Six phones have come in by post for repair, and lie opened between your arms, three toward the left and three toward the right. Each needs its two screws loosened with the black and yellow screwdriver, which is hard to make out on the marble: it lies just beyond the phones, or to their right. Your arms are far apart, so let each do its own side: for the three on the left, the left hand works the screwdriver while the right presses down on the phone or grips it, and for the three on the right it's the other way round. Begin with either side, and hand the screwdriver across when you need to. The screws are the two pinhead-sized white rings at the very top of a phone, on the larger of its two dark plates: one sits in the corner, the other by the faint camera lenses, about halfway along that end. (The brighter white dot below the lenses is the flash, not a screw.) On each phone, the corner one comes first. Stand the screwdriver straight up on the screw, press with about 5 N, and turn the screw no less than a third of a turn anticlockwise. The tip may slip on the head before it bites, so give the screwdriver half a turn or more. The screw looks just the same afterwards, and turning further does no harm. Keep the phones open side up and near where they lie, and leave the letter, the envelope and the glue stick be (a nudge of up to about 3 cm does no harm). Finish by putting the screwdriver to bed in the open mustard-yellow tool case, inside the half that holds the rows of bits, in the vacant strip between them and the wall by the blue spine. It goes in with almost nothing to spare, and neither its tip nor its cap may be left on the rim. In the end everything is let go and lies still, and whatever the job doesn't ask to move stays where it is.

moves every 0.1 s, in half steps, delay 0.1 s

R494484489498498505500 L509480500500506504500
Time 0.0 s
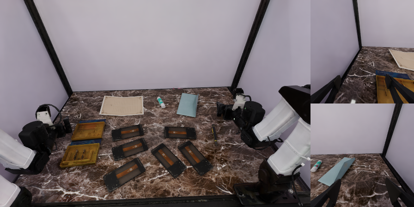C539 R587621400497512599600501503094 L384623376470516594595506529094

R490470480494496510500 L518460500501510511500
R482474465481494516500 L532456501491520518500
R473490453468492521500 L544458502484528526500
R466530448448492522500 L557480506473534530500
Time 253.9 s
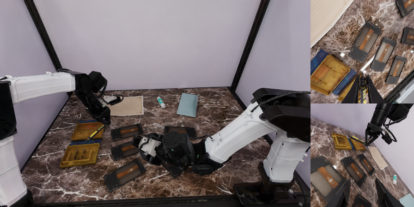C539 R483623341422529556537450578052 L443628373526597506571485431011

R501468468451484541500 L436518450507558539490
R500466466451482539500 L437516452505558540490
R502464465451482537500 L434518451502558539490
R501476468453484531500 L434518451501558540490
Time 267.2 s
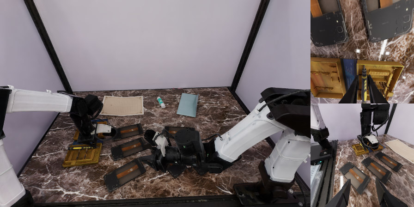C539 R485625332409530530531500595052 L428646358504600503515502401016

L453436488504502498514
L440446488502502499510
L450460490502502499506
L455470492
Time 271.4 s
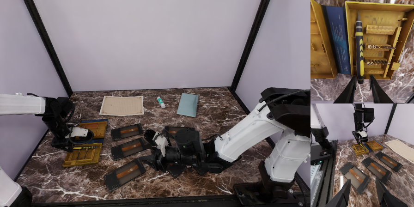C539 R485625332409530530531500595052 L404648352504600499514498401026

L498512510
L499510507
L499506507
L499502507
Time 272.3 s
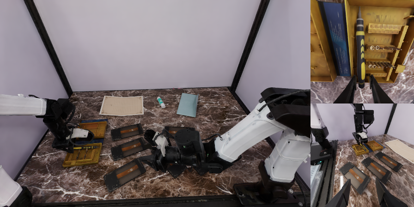C539 R485625332409530530531500595052 L404650353504600499514499401026

hold
hold
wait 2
L499498503500500500486
L500498504500500500486
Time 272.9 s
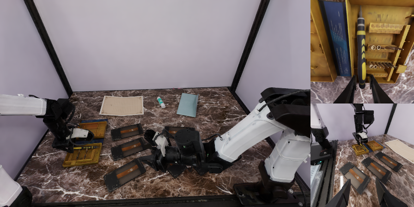C539 R485625332409530530531500595052 L403650353504600500514499401024

L500498504500500500487
L500498504500500500493
L500496504500500500494
L500492504501500502494
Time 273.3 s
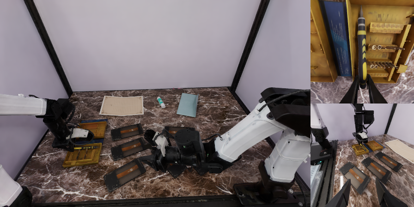C539 R485625332409530530531500595052 L403650353504600500514499401014

L502490504
L502488504
L504490503
L505490502
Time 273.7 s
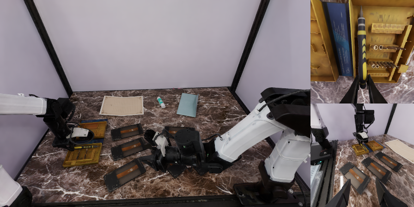C539 R485625332409530530531500595052 L403649354504600500514500401014

L505492502
L507492501
L504492500
L504494498
L504494498
L504494498
L504494498
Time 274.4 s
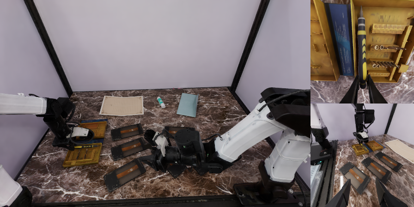C539 R485625332409530530531500595052 L404649355504600500514500401014

L504494500
L501494502
L499494503
L496496502
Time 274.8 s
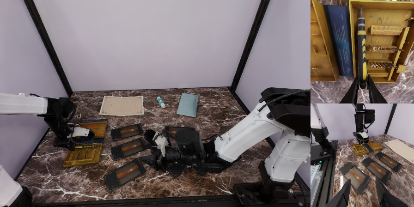C539 R485625332409530530531500595052 L404649354504600500514499401014

L498496501
L498496501
hold
hold
hold
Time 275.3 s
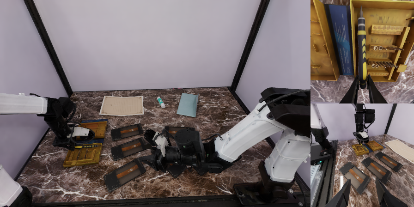C539 R485625332409530530531500595052 L404649354503600500515500401014

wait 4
L501504497
L501506497
L503508496
L503512496
L503514496
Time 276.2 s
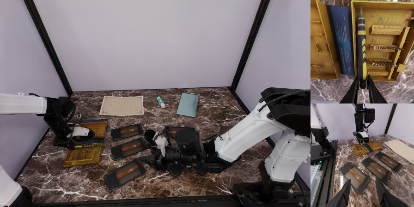C539 R485625332409530530531500595052 L404648355503600501514500401014

L502518495
L501520493
L501522493
L500520491
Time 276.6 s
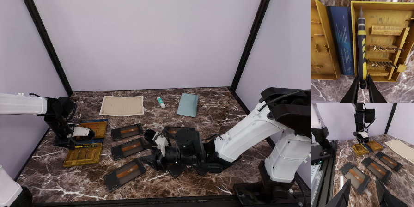C539 R485625332409530530531500595052 L404648354503600501514501401014

L500520491
L500518491
L501518493
L501518493
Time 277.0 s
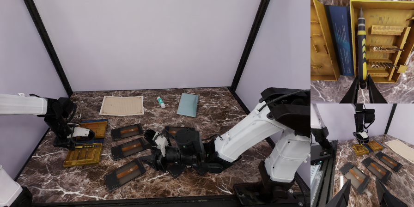C539 R485625332409530530531500595052 L404649354503600501514501401014

L501518493
L501516493
L500512496
L499508498
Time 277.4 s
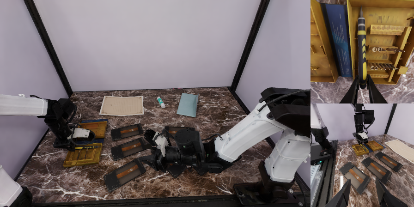C539 R485625332409530530531500595052 L405650354503600501514501401014

L499508498
L499508498
L499508498
L498506496
L500504496
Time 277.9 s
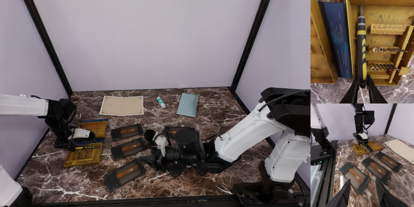C539 R485625332409530530531500595052 L405651354503600501514500401014

L500502496
L500502496
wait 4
L500502496
hold
hold
L495502496
L494502497
L489502497
L487502496
L486502494
L483504493
L483504493
L483504493
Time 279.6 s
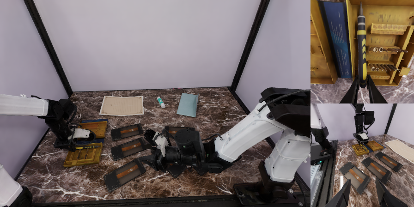C539 R485625332409530530531500595052 L405651354504600501515500401014

L483504493498502501514
L483504493498502501507
L485504492498502501505
L486504489
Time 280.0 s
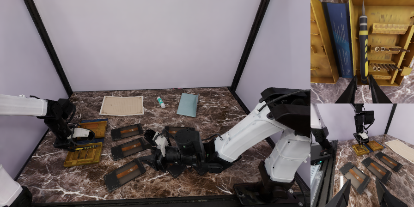C539 R485625332409530530531500595052 L404651355505600502515501401022

L486504489
L486504489
L486504489
L485494492
L486482494499502503500
L485466497504502503504
L486448503508502503500
L490426503508502503518
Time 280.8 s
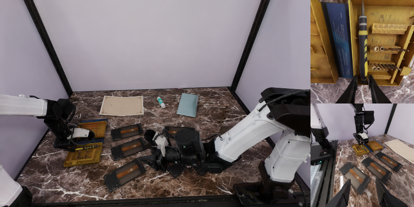C539 R485625332409530530531500595052 L404650354505600502515501401023

L497408508510502502516
L510392515511502499540
L522382520511502499531
L527402513504502500529
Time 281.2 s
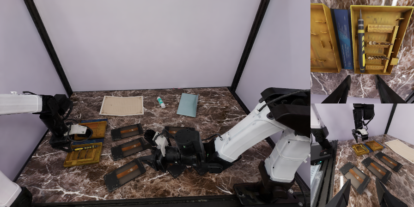C539 R485625332409530530531500595052 L404642354504600502515502401060

L530426505500502500511
L521448498496500500507
L517458498
L511466503
